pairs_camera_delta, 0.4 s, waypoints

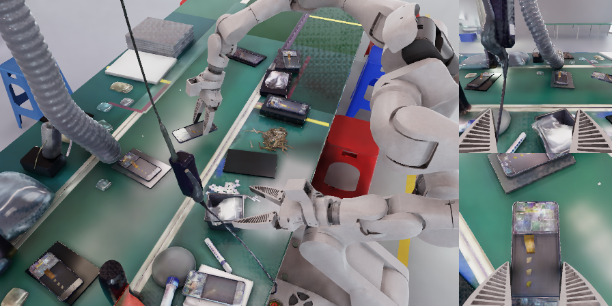R -113 -106 1427, -25 78 57, -51 -61 61, 72. L 43 146 1010, -85 1 52, 39 -65 65, 119. Camera 1020, 0 -71 -71

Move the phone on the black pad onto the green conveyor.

R: position x=-11 y=-6 z=+19 rotation rx=+0.3 ry=+13.0 rz=+12.3 grip=-11
